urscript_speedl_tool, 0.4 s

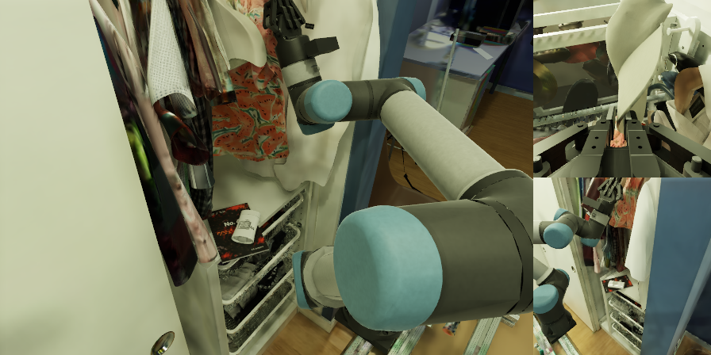R 15 175 817, -33 -82 46, 58 21 79, 10. Camera 846, 0 63 77, 100 0 0

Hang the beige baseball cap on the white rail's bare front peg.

speedl(in_tool([-0.004, 0.048, -0.009, 0.00, 0.00, 0.00]), a=5)
rq_move(244)
